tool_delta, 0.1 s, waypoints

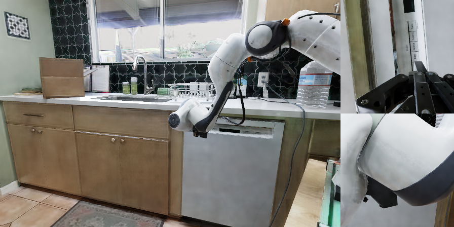R 203 305 1039, 54 32 78, -18 95 -26, 0. Camera 181, 0 21 98, 100 -1 0

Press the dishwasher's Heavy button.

R488493503505500501500
